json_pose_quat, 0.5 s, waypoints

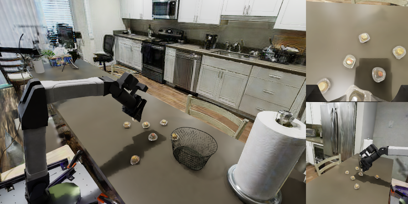R 457 3 122, 66 4 -75, 8 -100 2, 42. Camera 74 -534 578, 59 65 -48, 75 -66 3
{"arm": {"position": [0.457, 0.003, 0.122], "rotation": [0.004, -0.935, -0.040, -0.352], "gripper": 0.042}}

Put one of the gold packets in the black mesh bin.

{"arm": {"position": [0.525, -0.149, 0.174], "rotation": [-0.050, -0.919, -0.007, -0.391], "gripper": 0.039}}
